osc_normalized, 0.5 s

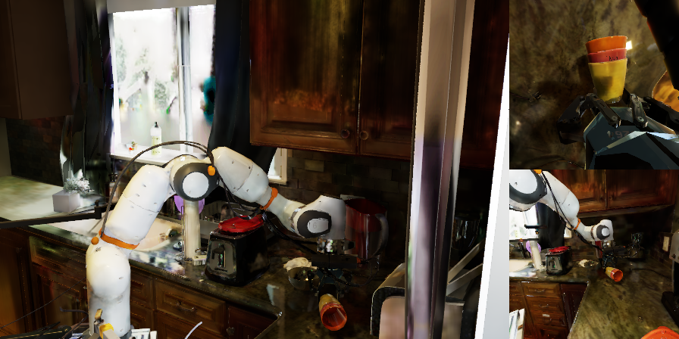R 658 90 67, -2 -10 -99, -97 26 -1, 57. Camera 224 -1252 810, 14 97 -22, 99 -14 0

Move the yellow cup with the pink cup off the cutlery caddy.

[-0.004, -0.047, -0.032, 0.000, -0.003, -0.025, 0.57]
